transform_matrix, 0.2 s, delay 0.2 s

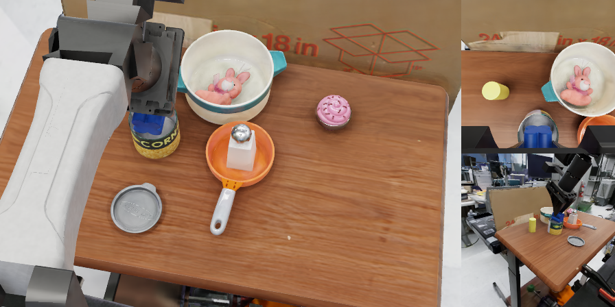R 543 71 95, 51 7 -86, 13 -99 0, 33. Camera 158 -144 798, 44 12 -89, 27 -96 0
matrix: 0.851 0.126 0.509 0.543 0.105 -0.992 0.069 0.071 0.514 -0.005 -0.858 0.095; gripper: 0.033

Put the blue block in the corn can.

matrix: 0.854 0.126 0.504 0.549 0.106 -0.992 0.069 0.071 0.509 -0.005 -0.861 0.078; gripper: 0.027
